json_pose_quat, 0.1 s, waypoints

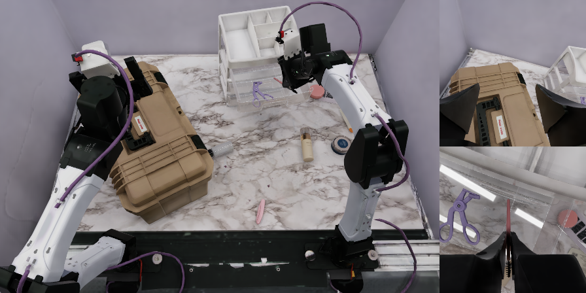R 490 -175 181, 58 31 -75, 51 -86 4, 6. L 343 264 384, 98 16 -8, 17 -97 18, 87. Camera -165 41 952, 49 -1 -87, -2 -100 0
{"right": {"position": [0.490, -0.175, 0.181], "rotation": [0.075, -0.900, -0.254, -0.345], "gripper": 0.006}, "left": {"position": [0.343, 0.264, 0.384], "rotation": [0.010, 0.725, 0.126, 0.677], "gripper": 0.087}}

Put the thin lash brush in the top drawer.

{"right": {"position": [0.497, -0.169, 0.184], "rotation": [0.089, -0.892, -0.257, -0.361], "gripper": 0.018}}
